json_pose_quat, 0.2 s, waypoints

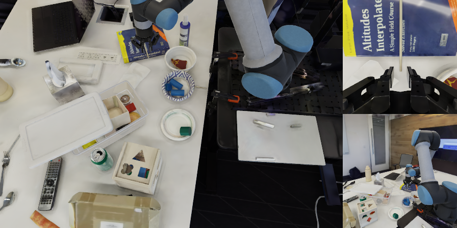R 522 -198 93, 0 1 -100, -94 -35 0, 24. Camera 353 583 964, 3 -45 -89, -100 -7 0
{"arm": {"position": [0.522, -0.198, 0.093], "rotation": [0.001, -0.822, 0.570, 0.003], "gripper": 0.024}}

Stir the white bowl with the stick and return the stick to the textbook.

{"arm": {"position": [0.522, -0.198, 0.070], "rotation": [0.001, -0.821, 0.571, 0.003]}}
